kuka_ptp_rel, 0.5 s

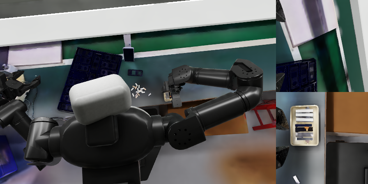R joints -114 -73 156 -126 49 -22 46, 226 -312 77, 0 0 -100, -2 100 0, 30. L joints 13 16 44 -131 -18 55 -80, 376 446 249, 74 -31 -60, -38 -92 1, 92. Camera 15 -100 1197, 20 -2 -98, -11 -99 0

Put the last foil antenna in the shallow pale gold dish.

R: PTP_REL {A1 -0.62, A2 -0.31, A3 0.21, A4 -0.16, A5 -0.14, A6 -0.39, A7 0.16}
R: GRIP(30.0)
